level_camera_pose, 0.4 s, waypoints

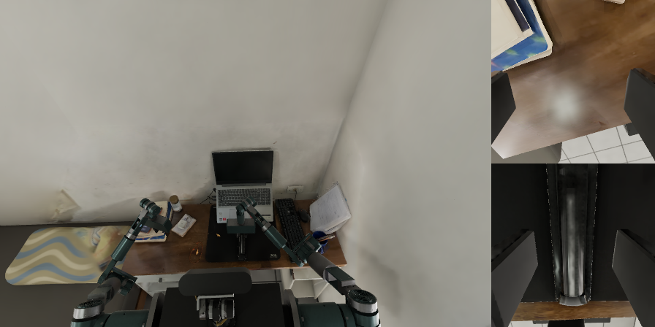R -43 1178 582, 0 100 3, 100 0 0, 46. L -488 1130 581, 0 100 0, 95 0 -31, 62. Camera 1266, -1 71 70, 100 2 0
R489795396500600503600500500046 L378782395500600500595500469062

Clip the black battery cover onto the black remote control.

R489783400500600505600500500046
